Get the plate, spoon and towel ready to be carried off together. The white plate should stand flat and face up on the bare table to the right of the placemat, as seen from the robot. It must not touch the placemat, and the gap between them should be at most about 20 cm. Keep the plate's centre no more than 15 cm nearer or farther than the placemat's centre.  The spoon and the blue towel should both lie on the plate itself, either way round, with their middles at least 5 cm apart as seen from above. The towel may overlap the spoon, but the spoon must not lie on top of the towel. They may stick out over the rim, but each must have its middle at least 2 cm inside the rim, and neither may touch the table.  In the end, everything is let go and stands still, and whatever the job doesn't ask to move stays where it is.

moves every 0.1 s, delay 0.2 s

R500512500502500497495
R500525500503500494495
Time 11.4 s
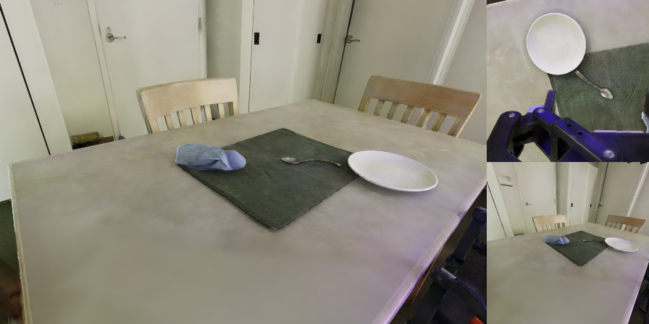C528 R562485371515599509414517452087e634407277

R499546500507500489488
R499562501509500485492
R499575501512500482485
R499583502513500480491
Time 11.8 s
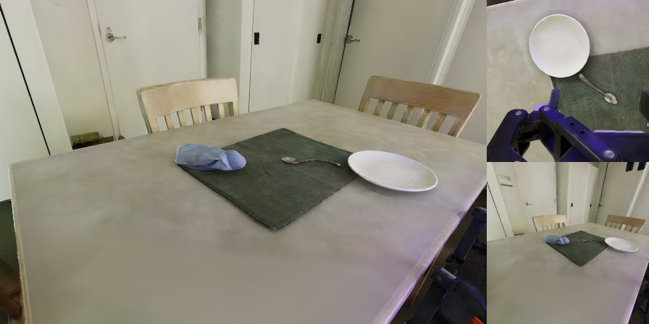C528 R562493370521597511415523452077e631406279

R499586503513500480483
R499587504513500480490
R498587505512500480483
R496587505512501481490
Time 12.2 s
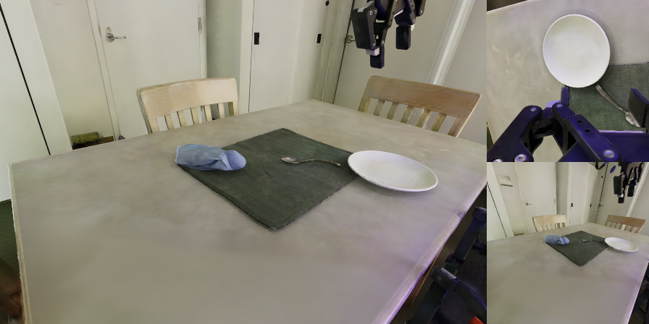C528 R562516369540589523423546456059e621406288

R494588505512501482484
R491587506512501482491
R490579506511501482487
R489572505510502483493
